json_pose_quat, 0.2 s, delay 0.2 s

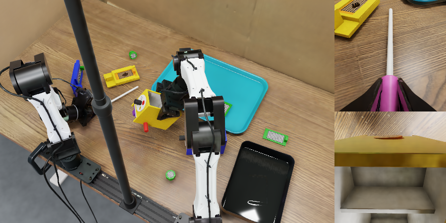R 271 70 148, -36 44 -82, -78 -63 1, 70. L 233 323 14, 81 -33 -48, -36 -93 3, 18. Camera -259 -285 1067, 48 29 -83, 51 -86 -1
{"right": {"position": [0.271, 0.070, 0.148], "rotation": [0.127, -0.860, 0.412, 0.273], "gripper": 0.070}, "left": {"position": [0.233, 0.323, 0.014], "rotation": [0.108, 0.848, -0.150, 0.496], "gripper": 0.018}}

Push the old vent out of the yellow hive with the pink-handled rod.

{"right": {"position": [0.265, 0.010, 0.200], "rotation": [0.099, -0.864, 0.455, 0.189], "gripper": 0.029}, "left": {"position": [0.240, 0.332, 0.068], "rotation": [0.075, 0.842, -0.176, 0.505], "gripper": 0.000}}
